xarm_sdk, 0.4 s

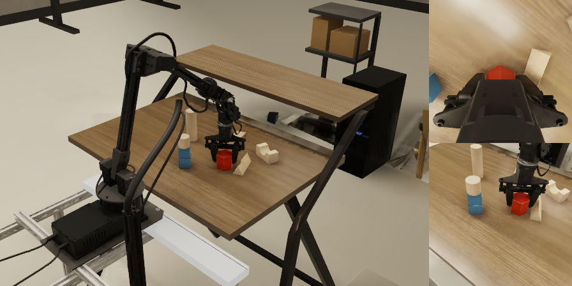R 309 -22 26, 1 0 -100, 58 -81 1, 37. Camera -511 -773 680, 63 61 -48, 69 -72 0
arm.set_servo_cartesian([308.9, -21.5, 26.1, 179.7, -0.4, 35.8])
arm.set_gripper_position(625)

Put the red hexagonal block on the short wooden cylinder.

arm.set_servo_cartesian([305.7, -20.9, 64.4, 180.3, -0.2, 35.4])
arm.set_gripper_position(0)
